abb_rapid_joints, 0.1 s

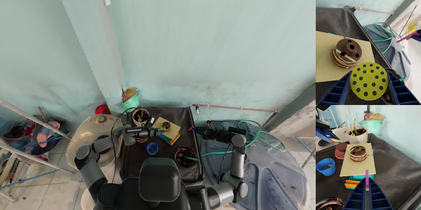R joints -25 -62 -27 -90 -111 86 -137, 443 -292 249, 50 78 -38, 84 -54 0, 5. L joints -73 63 -49 -115 82 39 44, 442 -48 217, 40 -80 -45, -57 -60 56, 61. Camera -51 -15 1063, 67 0 -75, 2 -100 1
T_ROB_R: MoveAbsJ [-25.2,-62.0,-27.3,-89.5,-111.0,86.4,-136.9], vmax, fine, tool0;
T_ROB_R: g_MoveTo 4.6;
T_ROB_L: MoveAbsJ [-72.9,63.4,-48.9,-115.1,81.9,38.8,44.1], vmax, fine, tool0;
T_ROB_L: g_MoveTo 60.9;

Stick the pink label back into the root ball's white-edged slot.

T_ROB_R: g_MoveTo 0.0;
T_ROB_L: MoveAbsJ [-69.5,52.7,-43.2,-112.3,70.5,45.8,53.2], vmax, fine, tool0;
T_ROB_L: g_MoveTo 20.0;
